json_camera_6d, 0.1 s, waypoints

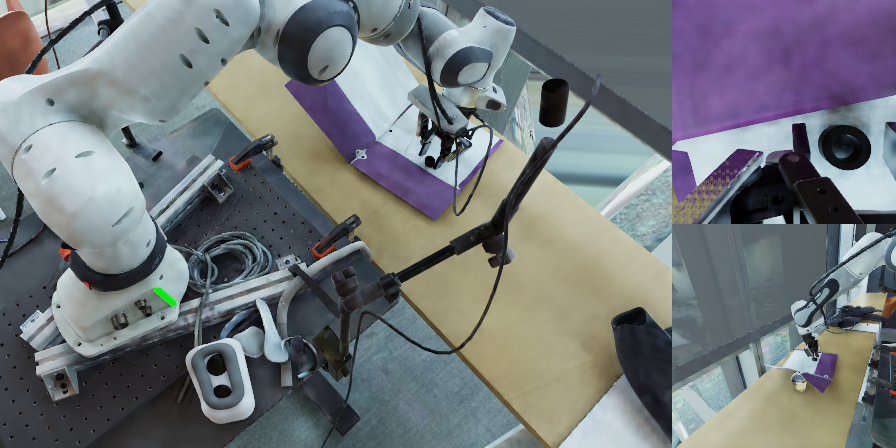R 215 -150 1213, -25 66 71, -63 -67 40, 43. Camera 990, 0 -51 -86
{"arm": {"position": [0.215, -0.150, 1.213], "rotation": [-0.738, 0.348, -0.578, -0.628, -0.667, 0.401], "gripper": 0.043}}

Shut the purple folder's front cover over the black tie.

{"arm": {"position": [0.215, -0.151, 1.216], "rotation": [-0.740, 0.352, -0.573, -0.627, -0.669, 0.399], "gripper": 0.059}}
